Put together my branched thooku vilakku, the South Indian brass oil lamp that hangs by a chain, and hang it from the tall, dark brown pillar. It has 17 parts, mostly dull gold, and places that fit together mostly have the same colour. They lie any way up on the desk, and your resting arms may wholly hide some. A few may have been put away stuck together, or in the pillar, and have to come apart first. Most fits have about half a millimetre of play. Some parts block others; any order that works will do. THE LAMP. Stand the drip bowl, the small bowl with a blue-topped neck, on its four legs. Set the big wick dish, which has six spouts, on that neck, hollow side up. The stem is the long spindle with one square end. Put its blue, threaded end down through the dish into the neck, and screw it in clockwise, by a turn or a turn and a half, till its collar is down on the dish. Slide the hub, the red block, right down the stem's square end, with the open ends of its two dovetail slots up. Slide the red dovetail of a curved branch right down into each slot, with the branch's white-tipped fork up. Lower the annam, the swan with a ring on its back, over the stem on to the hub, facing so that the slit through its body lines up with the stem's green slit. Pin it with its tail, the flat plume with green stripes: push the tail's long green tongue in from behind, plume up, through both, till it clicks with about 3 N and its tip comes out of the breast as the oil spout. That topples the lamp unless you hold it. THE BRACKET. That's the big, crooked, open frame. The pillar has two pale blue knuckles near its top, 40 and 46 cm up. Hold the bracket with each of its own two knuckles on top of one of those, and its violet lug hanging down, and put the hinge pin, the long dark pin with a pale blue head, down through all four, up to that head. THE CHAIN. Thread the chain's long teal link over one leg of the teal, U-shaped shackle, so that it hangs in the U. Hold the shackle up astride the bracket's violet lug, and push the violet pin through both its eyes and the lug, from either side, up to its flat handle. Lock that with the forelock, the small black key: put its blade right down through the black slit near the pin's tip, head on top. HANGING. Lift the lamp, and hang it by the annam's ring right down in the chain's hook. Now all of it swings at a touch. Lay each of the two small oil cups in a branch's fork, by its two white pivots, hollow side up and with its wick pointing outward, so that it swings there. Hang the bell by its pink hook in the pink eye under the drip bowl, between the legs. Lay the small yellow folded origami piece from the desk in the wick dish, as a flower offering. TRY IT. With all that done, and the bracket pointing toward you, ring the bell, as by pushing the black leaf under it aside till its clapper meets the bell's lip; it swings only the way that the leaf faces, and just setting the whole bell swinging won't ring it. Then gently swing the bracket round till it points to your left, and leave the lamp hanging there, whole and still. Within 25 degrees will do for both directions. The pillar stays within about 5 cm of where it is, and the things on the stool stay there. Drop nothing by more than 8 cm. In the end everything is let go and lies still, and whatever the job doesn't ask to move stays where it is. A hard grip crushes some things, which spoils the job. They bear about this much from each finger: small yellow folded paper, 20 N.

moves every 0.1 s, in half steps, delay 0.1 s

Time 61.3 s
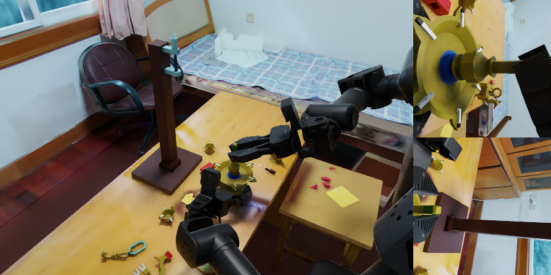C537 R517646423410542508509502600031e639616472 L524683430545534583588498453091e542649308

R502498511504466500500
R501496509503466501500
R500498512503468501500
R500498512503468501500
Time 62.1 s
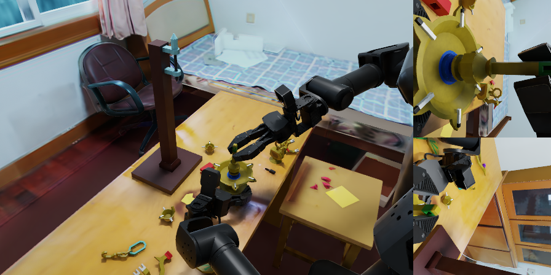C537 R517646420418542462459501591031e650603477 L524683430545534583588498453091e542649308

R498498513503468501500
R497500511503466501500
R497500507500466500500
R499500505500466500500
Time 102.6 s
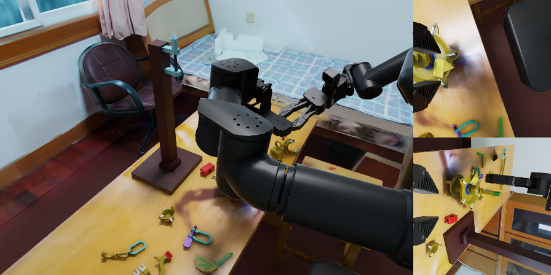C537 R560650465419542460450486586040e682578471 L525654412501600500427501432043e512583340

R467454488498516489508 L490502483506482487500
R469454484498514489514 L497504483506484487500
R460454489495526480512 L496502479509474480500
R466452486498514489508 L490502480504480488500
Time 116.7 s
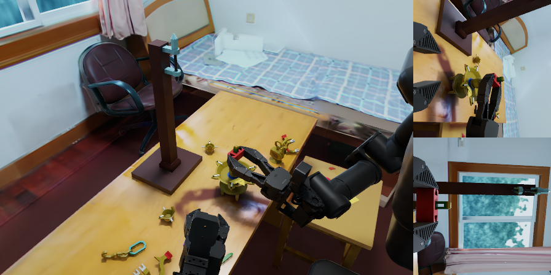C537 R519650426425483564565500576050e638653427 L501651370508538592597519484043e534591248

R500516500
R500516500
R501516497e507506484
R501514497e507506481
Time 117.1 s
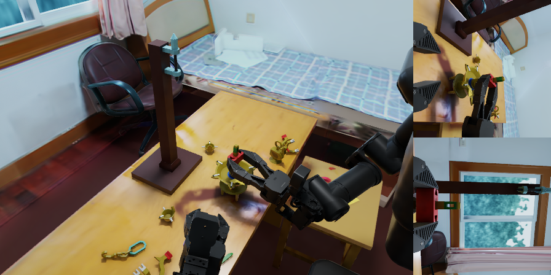C537 R519653426425482564565500576050e638653426 L501651370508538592597519484043e534591248

R503510501
hold
hold
hold
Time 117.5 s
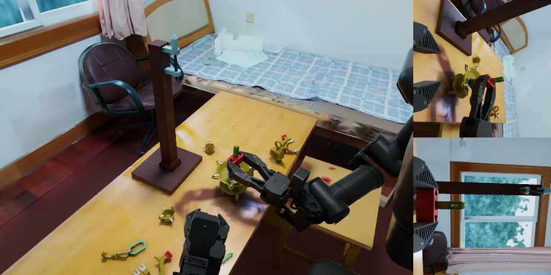C537 R519654426425483564565500576050e639654424 L501651370508538592597519484043e534591248

R500500500500500500514
R500500500500500500514
R500500500500500500511
hold
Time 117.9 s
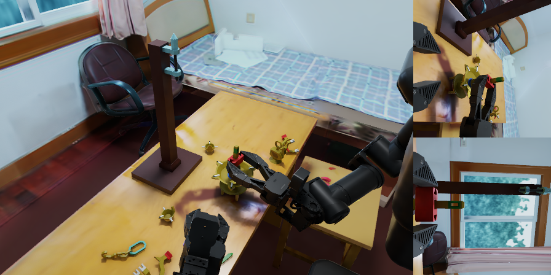C537 R519654426425483564565500576062e639654424 L501651370508538592597519484043e534591248

hold
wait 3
R513496487
R526494477
R521498480
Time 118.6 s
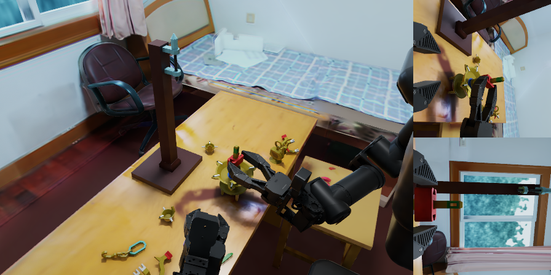C537 R521653424425482564565501576063e641654424 L501651370508538592597519484043e534591248

R519500486
R519496486
R520498483e523504484
R516500488e522504482
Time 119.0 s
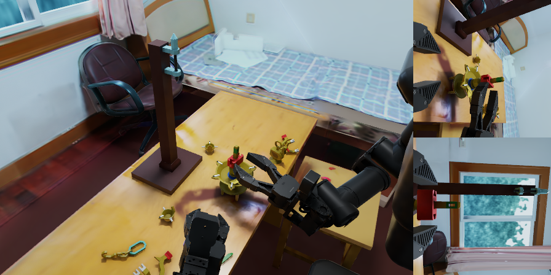C537 R525652421425482564565500576063e644654423 L501651370508538592597519484043e534591248

R514502492
R512498493
R511496491
R513498490
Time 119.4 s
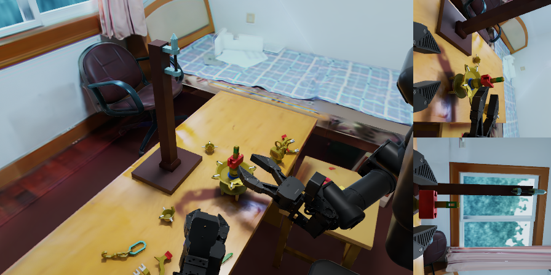C537 R527651419425482564565500576063e646655421 L501651370508538592597519484043e534591248

R509500492
R505502497e510502489
Re508502490
hold
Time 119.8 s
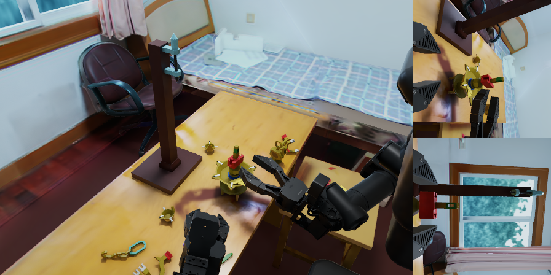C537 R528652418425483564565500576063e648655421 L501651370508538592597519484043e534590247

hold
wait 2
R513500518503486493500 L485508491495484496500
R527500537503472486500 L471514480489470493500
R537502553506470482500 L470516474488466491505
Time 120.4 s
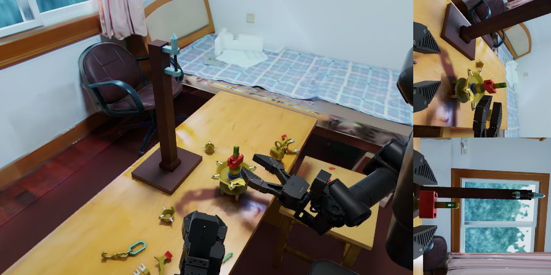C537 R531652422416487553554495584063e656650430 L496654367496543590599515497043e537589245

R536498551507470484500 L470512478488466491505
R536498551507468484500 L469514479486466492506
R538498552506468482500 L469510479488466491500
R538496552507468484500 L469510479488466491505
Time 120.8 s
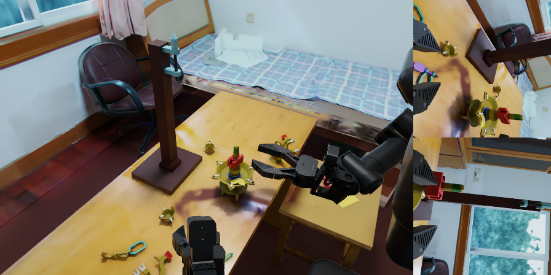C537 R538652432405496531531488594063e669633451 L489658361476553581597509522049e541586242

R536496551507468484500 L469510479487468494500
R536498551508470483500 L469510479487468494505
R536496551508470483500 L466512479489466493500
R535500549506468482500 L467510480489466493505
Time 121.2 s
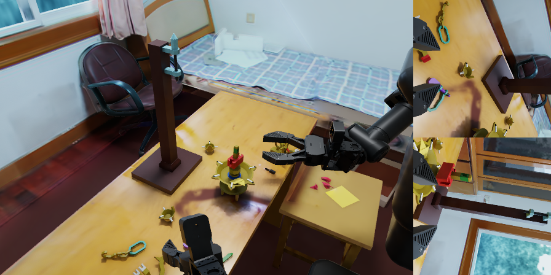C537 R545651441401507508506483598063e676610466 L482662356460562567588507546054e542586242

R534500552507468484500 L470512481488466491500
R536502555508470483500 L468510482488468491500
R534500556508470483500 L467510480487468494500
R534498556508468483500 L464510480487466494505
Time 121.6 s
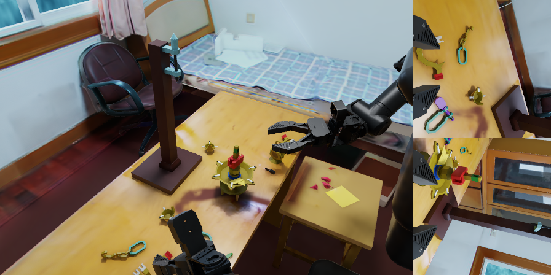C537 R552651449403519483480481596063e677589472 L475665350449571548574508567057e538587244

R533498557508470483500 L464512480487466494505
R531498554508474486500 L465510481489470493506
R525498545507476489500 L472508484491474494500
R520500540505482490500 L474504488493478497500
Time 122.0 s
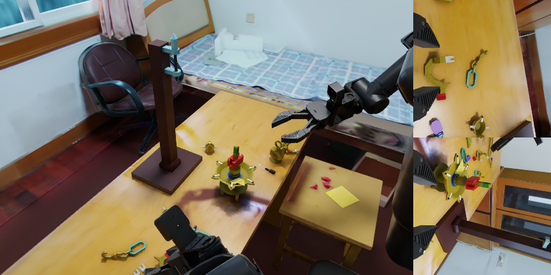C537 R558652457410529467461480590063e676579474 L470668346445577532560510579062e534589248

R509496527504492495500 L486502497496490498500
R508496521504492495500 L494498501
R510498517501490495500 L496496500
R507496524502492496500 L497496502
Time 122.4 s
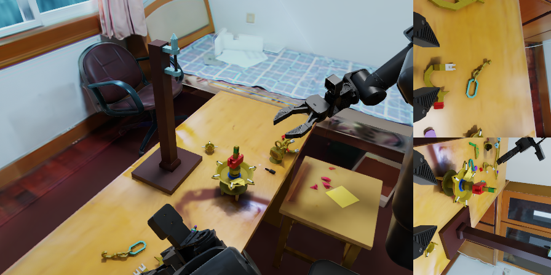C537 R560651461414533461453481586063e676576474 L469669346445578528557511582062e532589249

R508498516502492496500 L497496502
R506498517503492498500
R506498517503492498500
R506496517502494496500
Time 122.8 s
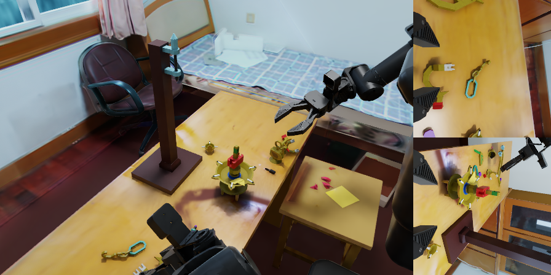C537 R562652463418536455446482582063e676576474 L468668346444578528556511582062e532589250

R503496512
R501498509
R500500504
hold
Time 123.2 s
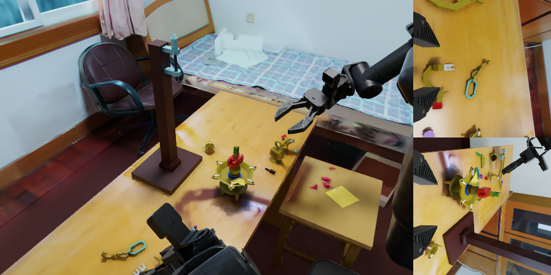C537 R562651465419537455446481582063e675576474 L468668346444578528556511582062e531590250

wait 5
L492510502501500502481
L485520507501500502481
L485534507500500500471
L484534508498500501480
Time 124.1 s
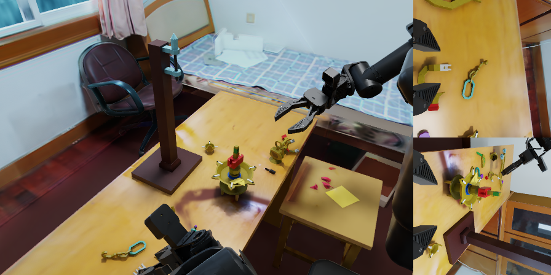C537 R562651465419537455446481582063e675576474 L465671348443577529556511582042e530590251

L490524504497500499487
L492520502499500498495
L489520502
L492520502
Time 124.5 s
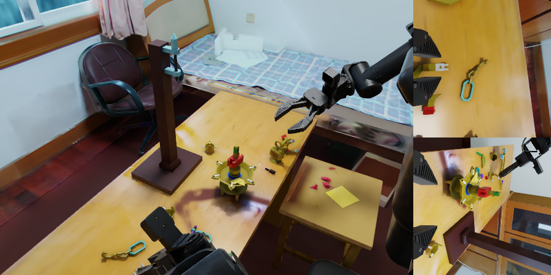C537 R562651465419537455446481582063e675576474 L463675349444578528556511582030e527592254

L494516501
L494516501
L494516501
L494516501
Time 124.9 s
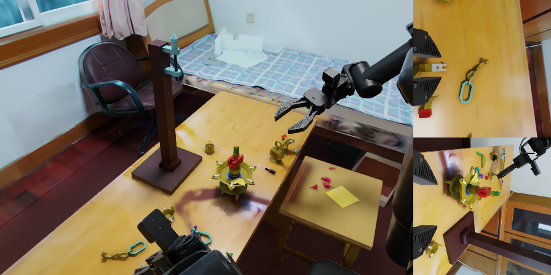C537 R562651465419537455446481582063e675576474 L461677350444578528556511582030e526593255

L496514500
L499510498500500500470
L502506499500500500470
L502504499500500500479
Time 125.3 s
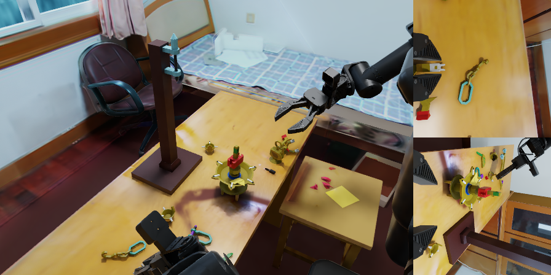C537 R562651465419537455446481582063e675576474 L460678350444577529556511582013e525594256

L502504499500500500488
L502504496500500500488
L502504496498500501488
L503504498
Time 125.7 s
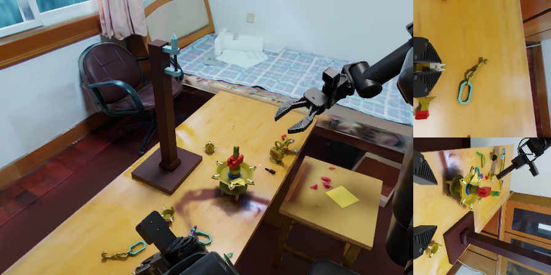C537 R562651465419537455446481582063e675576474 L460678350443577529556511582013e525594256

L503504498
L502504499
L502504499
L503504498
L503504498
L502504499
L502504499
L502504499
L502504499
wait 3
L503464501
L504424500
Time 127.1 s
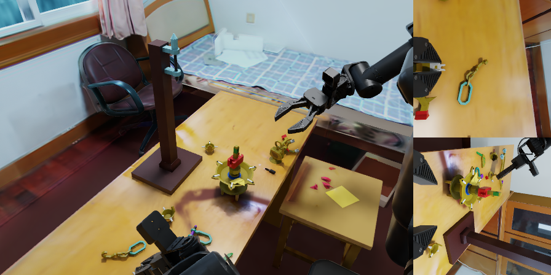C537 R562651465419537455446481582063e675576474 L462678349444579527557512582013e526593255

L511396529512502512490
L519392554523502523490
L541428559525504525490
L543454556523504523490
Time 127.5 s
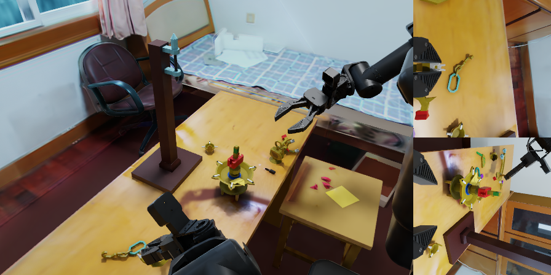C537 R562651465419537455446481582063e675576474 L467660358435566537556509582013e529591252

L544472548519504516490
L540470546519504516490
L541466552522504521490
L541472548519504519490
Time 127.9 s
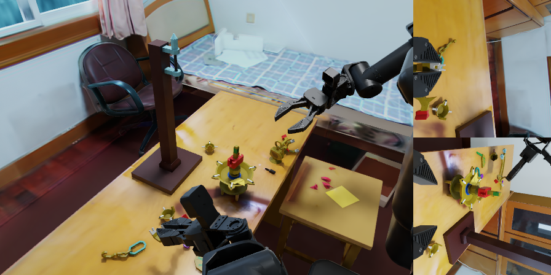C537 R562651465419537455446481582063e675576474 L475655366428552546557507582013e529594253

L543476547518504515490
L540466550521504520490
L538472547519504516490
L540474546519504516490
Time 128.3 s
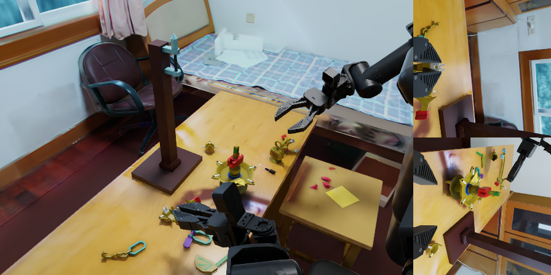C537 R562651465419537455446481582063e675576474 L484651375424537554559504580013e525600258

L537468550522504521490e489554535
L536474544519504516490e494552532
L531474540519502516490
L535464549522502521490
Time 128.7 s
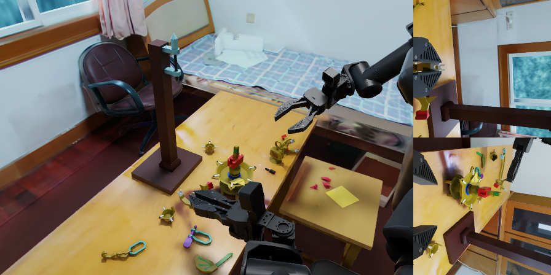C537 R562651465419537455446481582063e675576474 L493645386422515560561502579013e523611267

L534472545519502516490
L532472541518502517490
L528470539518502517490
L527474537516504514490e510544531
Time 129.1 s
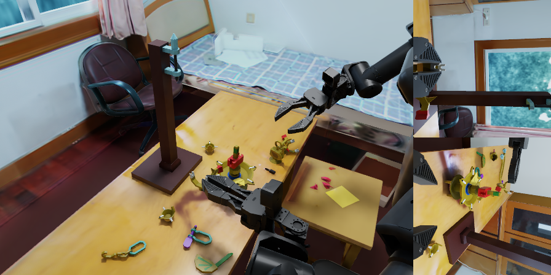C537 R562651465419537455446481582063e675576474 L501641394423499563563500577013e522620275

L518478526514502512490e513538520
L510488520512500509490
L506494517510500508490
L505494516510500508490
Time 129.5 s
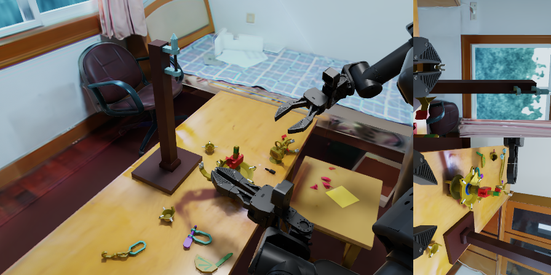C537 R562651465419537455446481582063e675576474 L505641398424491564564500577013e524626279

L505494511509500506490e515526509
L504496510508500505490e518526506
L501494509508498505490
L500492512506500506490
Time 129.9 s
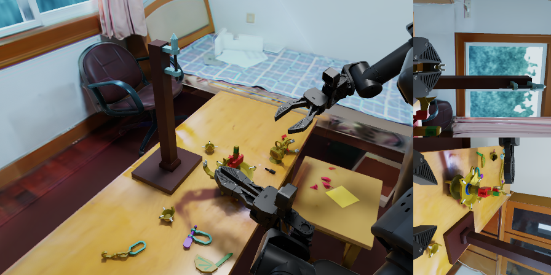C537 R562651465419537455446481582063e675576474 L507642400424486564565499576013e526630281

L500492512506500506490
L499490505507500503490e511514503
L497488502e510510496
L490488499
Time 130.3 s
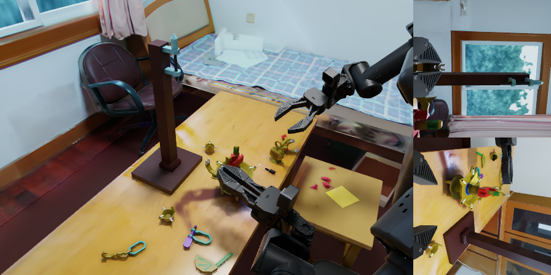C537 R562651465419537455446481582063e675576474 L508643401425484564565499576013e528633283

L491486501
L494486501
L494486501
L496488500
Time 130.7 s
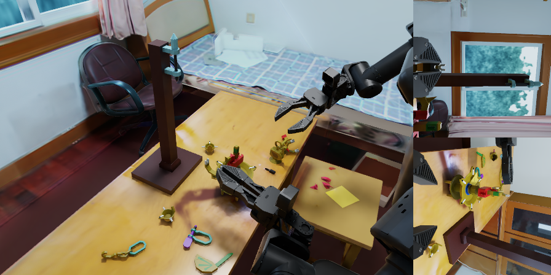C537 R562651465419537455446481582063e675576474 L508642401425483564565498576013e528633283

L496492500
L498496501
hold
hold
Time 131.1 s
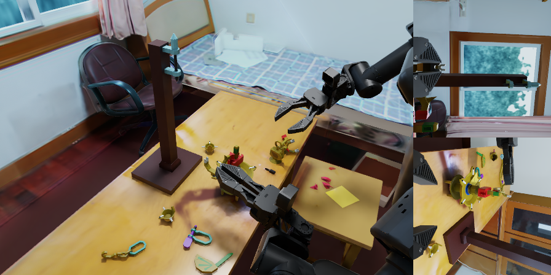C537 R562651465419537455446481582063e675576474 L508641401425482564565498576013e528633283

hold
L500504500
L502510499503500501490
L503508498
L502508499
L502504499
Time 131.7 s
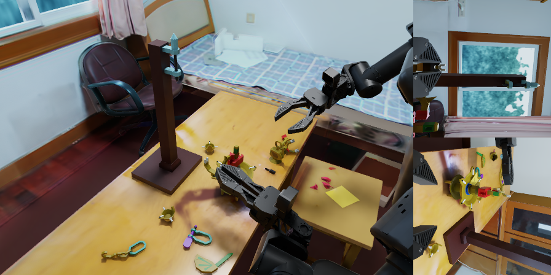C537 R562651465419537455446481582063e675576474 L508642401425481563565497576013e528634283

L502504499
L502504499
L502504499
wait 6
L502502499
hold
hold
hold
hold
L500502500
L500506500
L500508500
L500508500
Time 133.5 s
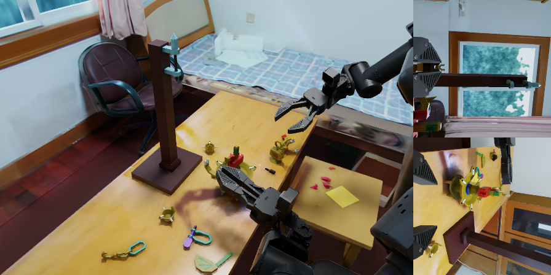C537 R562651465419537455446481582063e675576474 L508643401425481563565497576013e529635283

L500506500e515512493
L500508500e518514491
L499512498
L498514501
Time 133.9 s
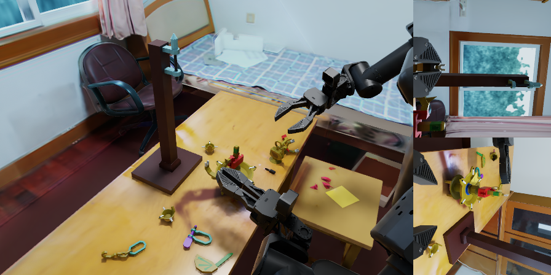C537 R562651465419537455446481582063e675576474 L508646401425482563565497576013e531636283

L498512501
L498512501
L500514500
L500514500e517514497
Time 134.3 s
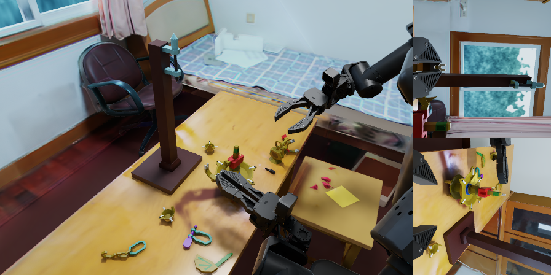C537 R562651465419537455446481582063e675576474 L508648401425481563565497576013e532638283

L500510500e516512495
L497504499
hold
hold
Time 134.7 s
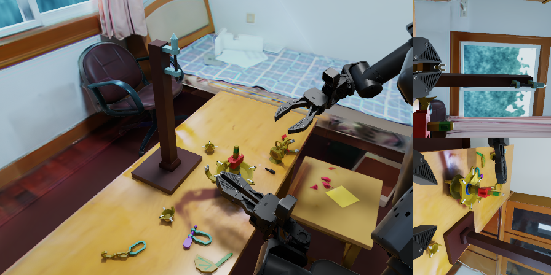C537 R562651465419537455446481582063e675576474 L508648401425481563565497576013e534639282

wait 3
L500504500499500498514
L500502500499500498514
L502500499500500500512
L502496499501500502505
hold
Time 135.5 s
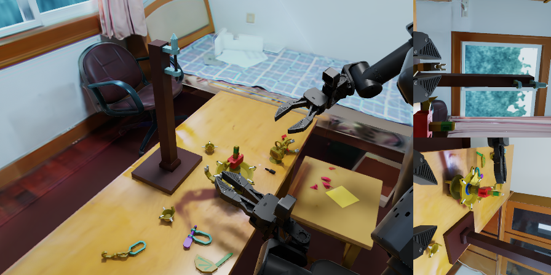C537 R562651465419537455446481582063e675576474 L508649401425482563565497576025e534639282

hold
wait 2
L514504489
L527506479
L521508485
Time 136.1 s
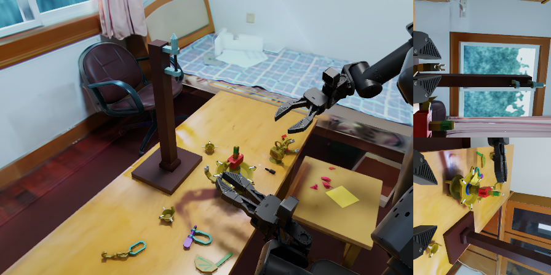C537 R562651465419537455446481582063e675576474 L511650399425481563565498576025e535639281

L518506487
L518504484e520508483
L518506484e524508481
L512504486
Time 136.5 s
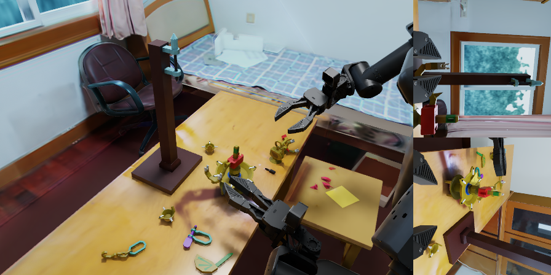C537 R562651465419537455446481582063e675576474 L514651396425481563565497576025e537640279

L510502489
L511502491
L511502491
L513504490
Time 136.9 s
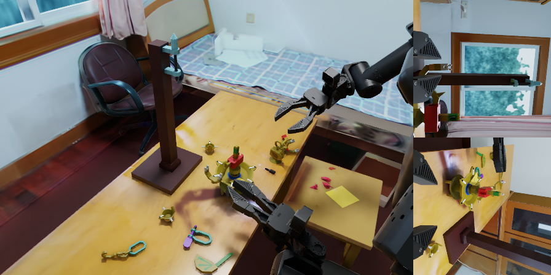C537 R562651465419537455446481582063e675576474 L517651394425481563565498576025e539640277

L509502492e519506489
L505502497e515506491
hold
hold
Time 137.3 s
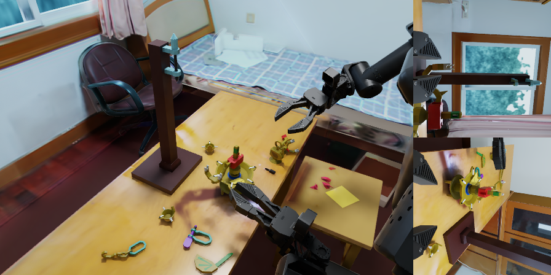C537 R562651465419537455446481582063e676576474 L518651393425481563565497576025e541641275

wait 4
R520518509493514500500
R541538517486528499500
R559558516481532495500
R559556513481532495500
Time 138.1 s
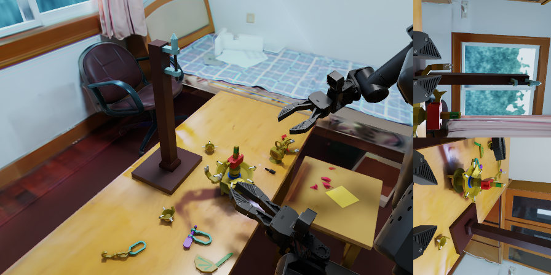C537 R568656469412533466460487591063e676576473 L518651393425481563565497576025e541641275

R558554514482532497500
R558554514482534497500
R553552514482532497500
R546544510485524498500
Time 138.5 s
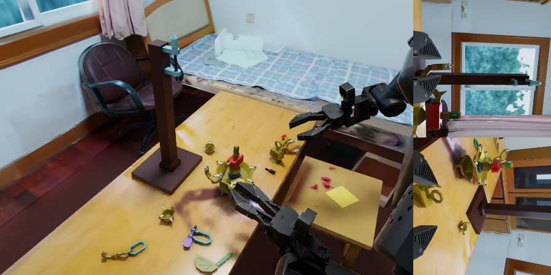C537 R579666473406531485485500599063e678580473 L518651393425481563565497576025e541641276

R535536507487520498500
R521522504493512500500
R517518501495510499500
R518518506495512499500
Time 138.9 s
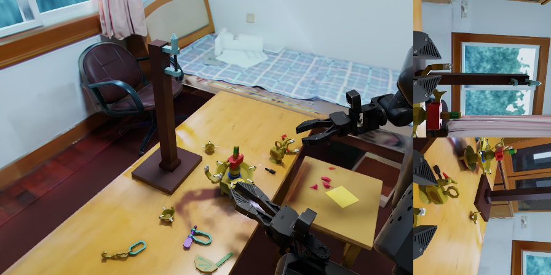C537 R583670475405531492494504600063e679583472 L518651393425481563565497576025e541641276

R518518503493510500500
R515516502493508500500
R514514501495508499500
R513514499495508499500
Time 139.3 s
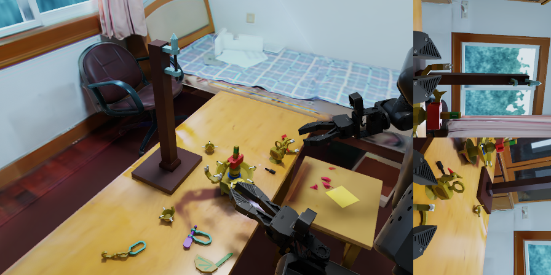C537 R586673476405531498500508600063e679585472 L518651393425481563565497576025e541641276

R512512500496506500500
R513512502496506500500
R510510501
R505506497
